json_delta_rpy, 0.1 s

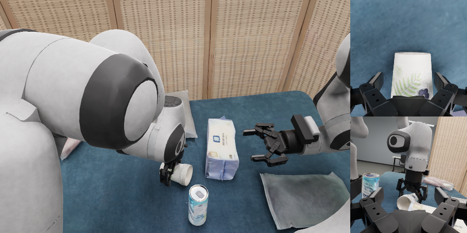R 424 -217 178, -1 100 0, 99 1 16, 85. L 449 22 26, 0 0 -100, 89 -46 0, 85. Camera -90 30 771, 75 -3 -66, -7 -100 -3

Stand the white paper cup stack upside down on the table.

{"right": {"position": {"x": 0.0, "y": 0.3, "z": 0.0}}, "left": {"position": {"x": -0.2, "y": -0.1, "z": -0.3}}}
